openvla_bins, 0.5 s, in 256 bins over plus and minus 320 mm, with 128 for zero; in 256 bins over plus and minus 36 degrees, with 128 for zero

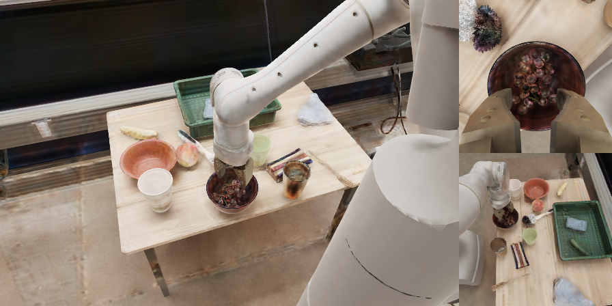R 9 65 840, 0 69 73, 86 37 -35, 79. Camera 754, 0 -69 -72

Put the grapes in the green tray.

128 143 144 128 128 128 120
